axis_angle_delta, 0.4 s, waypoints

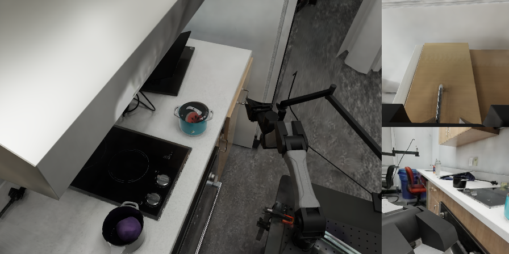R 486 -478 -126, 73 -68 5, 4 -3 -100, 36. Camera 68 515 883, 40 -52 -75, -79 -61 0

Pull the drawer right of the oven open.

position: 1.3 -0.7 1.1; rotation: -0.87 -0.49 0.00 1.1; gripper: 4.6
